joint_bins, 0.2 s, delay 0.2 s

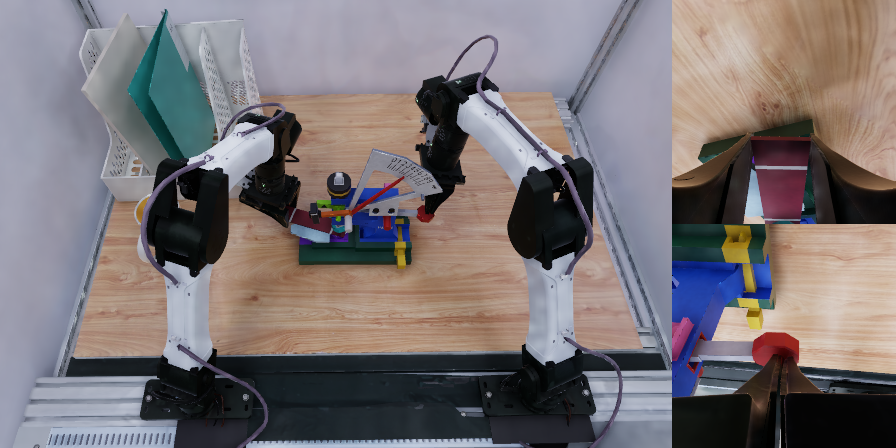R joints 21 122 115 -84 -9 23, 336 -133 132, -8 13 -99, -4 -99 -13, 0. L joints -19 119 95 -65 -8 -89, 373 162 51, 4 12 -99, 94 -34 -1, 35. Camera -200 51 920, 53 0 -85, -1 -100 -1

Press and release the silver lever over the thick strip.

128 128 128 128 128 128 0 128 128 128 128 128 128 0
